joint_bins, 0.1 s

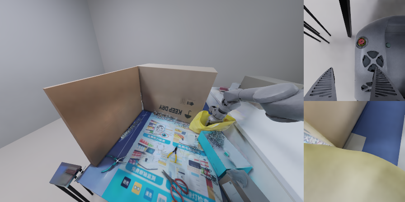R joints 45 -42 -140 -38 111 -49 21, 625 -502 66, 26 1 -97, -1 -100 -1, 11. L joints 106 3 -5 -97 -2 26 -5, 31 278 -290, 26 0 -97, 1 -100 1, 119. Base. Camera 46 23 667, 87 0 -49, 0 -100 1

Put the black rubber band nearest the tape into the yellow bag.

128 128 128 128 128 128 128 19 128 128 128 128 128 128 128 253 128 128 128
